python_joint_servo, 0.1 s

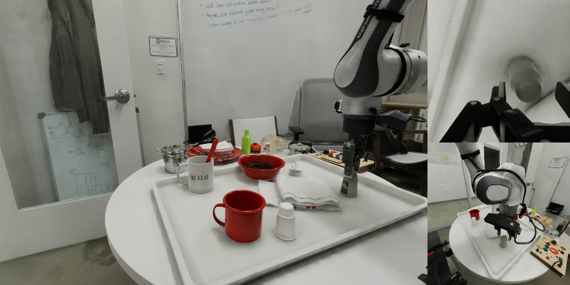R joints -5 19 -11 -140 9 158 -38, 462 -138 78, -1 0 -100, -26 96 0, 57. Camera 134 490 327, 85 -46 -26, -48 -88 -2
arm.servo_j([-0.082, 0.334, -0.187, -2.439, 0.153, 2.756, -0.658])
arm.gripper.move(0.057)

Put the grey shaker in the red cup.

arm.servo_j([-0.101, 0.346, -0.173, -2.436, 0.174, 2.770, -0.682])
arm.gripper.move(0.051)
